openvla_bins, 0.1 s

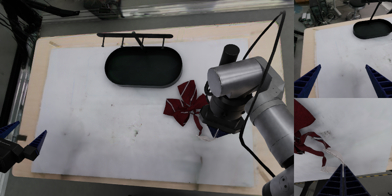R 214 115 784, 5 52 85, 91 32 -26, 6. L -354 91 760, 38 -60 70, 93 24 -29, 103. Camera 859, -22 -27 -94

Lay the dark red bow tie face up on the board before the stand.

122 119 114 128 128 128 0 128 128 128 128 128 128 255
